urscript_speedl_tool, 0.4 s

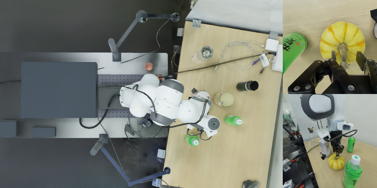R 448 1892 -150, 0 100 -2, 36 1 93, 46. Camera 2013, 3 100 1, 100 -3 0

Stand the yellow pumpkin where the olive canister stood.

speedl(in_tool([0.001, 0.000, 0.032, 0.00, 0.00, 0.00]), a=5)
rq_move(122)
